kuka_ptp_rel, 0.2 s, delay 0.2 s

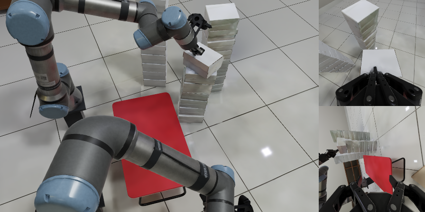R joints -119 -115 -100 -97 140 -40, 443 -409 148, 0 88 -48, -15 -48 -87, 88. L joints -100 -97 -100 -47 109 -35, 610 99 294, 46 26 -85, 48 -88 0, 0. Camera 189 -703 1088, 18 57 -80, 95 -31 0

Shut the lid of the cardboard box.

L: PTP_REL {A1 -0.03, A2 -0.08, A3 -0.18, A4 0.26, A5 0.01, A6 -0.03}
L: GRIP(0.0)
